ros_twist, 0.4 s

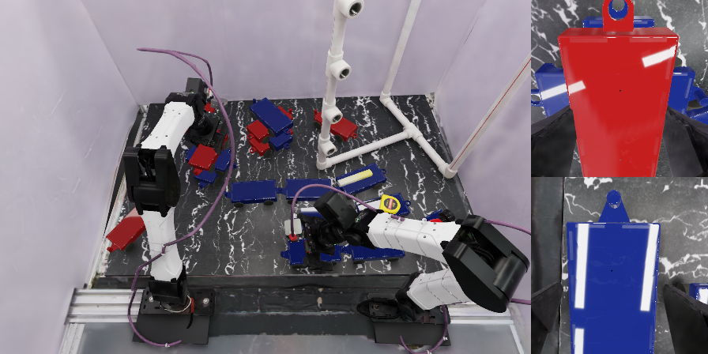R 142 -50 42, -6 65 -75, 99 11 1, 91. L 457 261 112, 32 -11 -94, -32 -95 0, 71. Camera -175 15 939, 53 6 -84, 4 -100 -5

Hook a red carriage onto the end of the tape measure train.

right_twist: {linear: {x: 0.012, y: 0.007, z: 0.096}, angular: {x: 0.22, y: -0.18, z: 0.01}}
right_gripper: {position: 0.092}
left_twist: {linear: {x: -0.004, y: -0.002, z: 0.097}, angular: {x: -0.01, y: -0.20, z: -0.02}}
left_gripper: {position: 0.058}
